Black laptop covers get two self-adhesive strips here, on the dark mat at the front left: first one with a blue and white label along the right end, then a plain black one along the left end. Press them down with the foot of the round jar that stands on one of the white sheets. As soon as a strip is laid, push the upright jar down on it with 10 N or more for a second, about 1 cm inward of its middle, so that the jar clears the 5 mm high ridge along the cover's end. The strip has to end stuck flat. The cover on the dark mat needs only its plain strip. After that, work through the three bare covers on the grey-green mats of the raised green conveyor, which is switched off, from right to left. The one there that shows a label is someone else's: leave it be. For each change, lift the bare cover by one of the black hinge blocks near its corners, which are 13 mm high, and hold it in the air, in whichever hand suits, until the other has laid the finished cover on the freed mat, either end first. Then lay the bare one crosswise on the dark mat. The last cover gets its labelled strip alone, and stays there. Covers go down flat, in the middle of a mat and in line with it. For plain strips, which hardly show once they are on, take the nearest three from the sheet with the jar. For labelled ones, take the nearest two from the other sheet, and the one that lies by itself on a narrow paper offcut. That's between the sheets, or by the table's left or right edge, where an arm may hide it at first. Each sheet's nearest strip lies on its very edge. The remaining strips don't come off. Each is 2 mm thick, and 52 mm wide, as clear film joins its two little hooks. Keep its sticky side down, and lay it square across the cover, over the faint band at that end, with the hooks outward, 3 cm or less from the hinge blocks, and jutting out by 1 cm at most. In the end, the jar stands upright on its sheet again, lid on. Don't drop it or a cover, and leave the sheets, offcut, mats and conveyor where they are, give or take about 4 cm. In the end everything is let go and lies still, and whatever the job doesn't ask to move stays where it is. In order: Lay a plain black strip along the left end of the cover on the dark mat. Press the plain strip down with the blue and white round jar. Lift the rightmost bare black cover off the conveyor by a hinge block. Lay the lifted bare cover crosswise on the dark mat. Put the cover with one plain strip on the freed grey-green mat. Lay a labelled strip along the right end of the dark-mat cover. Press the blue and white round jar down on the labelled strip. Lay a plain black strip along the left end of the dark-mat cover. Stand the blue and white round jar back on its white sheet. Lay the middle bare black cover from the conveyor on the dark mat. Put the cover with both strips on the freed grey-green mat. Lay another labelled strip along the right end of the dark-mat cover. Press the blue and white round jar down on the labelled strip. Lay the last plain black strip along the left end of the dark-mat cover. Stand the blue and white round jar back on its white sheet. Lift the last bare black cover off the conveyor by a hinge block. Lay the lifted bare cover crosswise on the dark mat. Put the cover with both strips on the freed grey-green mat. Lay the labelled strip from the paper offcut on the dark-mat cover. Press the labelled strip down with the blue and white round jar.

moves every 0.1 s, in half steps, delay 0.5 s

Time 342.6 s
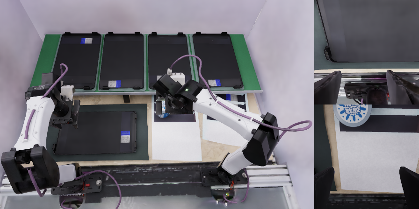C560 R522701358498587550600501502089 L415710344500598518600500502062

R500504500
R500504500
R500504500
R500504500
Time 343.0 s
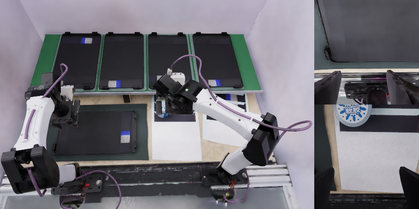C560 R522701358498587550600501502089 L415710344500598518600500502062

R500504500
R500504500
R500504500
R500504500
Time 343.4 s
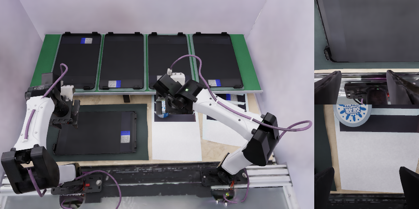C560 R522701358498587550600501502089 L415710344500598518600500502062

R500504500
hold
hold
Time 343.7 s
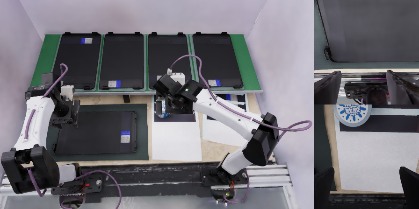C560 R522701358498587550600501502089 L415710344500598518600500502062

R500504500
done
